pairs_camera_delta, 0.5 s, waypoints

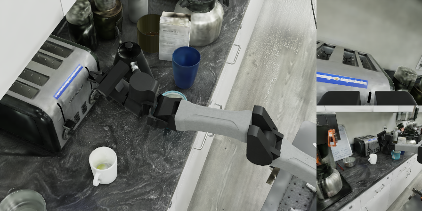R -180 -85 1204, -79 -55 27, 60 -78 18, 0. Camera 1072, 1 -60 -80

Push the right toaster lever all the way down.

position x=+4 y=+41 z=+51 rotation rx=-6.1 ry=+8.0 rz=-5.8
